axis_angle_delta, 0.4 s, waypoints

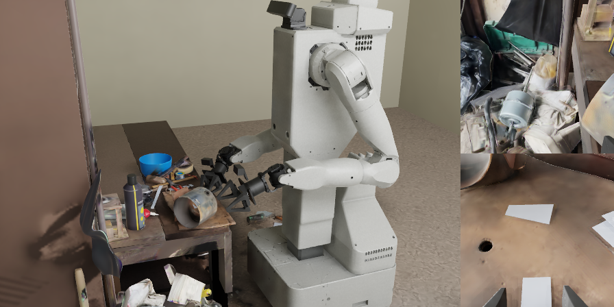R 420 -95 30, 68 57 -46, 59 -80 -12, 35. L 451 236 137, 94 0 -35, 0 -100 1, 90. Camera 961 1703 882, -32 -88 -34, -94 34 0

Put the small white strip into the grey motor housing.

right position: 0.4 0.3 -1.2; rotation: -0.79 0.14 -0.60 0.4; gripper: 3.6
left position: -0.1 0.1 -0.2
